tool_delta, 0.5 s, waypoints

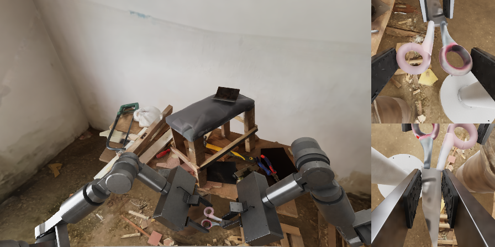R 134 600 230, -46 89 3, 8 1 100, 20. L 68 608 251, 72 67 -19, -26 1 -97, 74. Base. Head 0 40. Camera 732, 0 64 77, 100 0 0

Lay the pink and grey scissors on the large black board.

R500500500500500500480 L499499499500499499520 B500500500 E500499
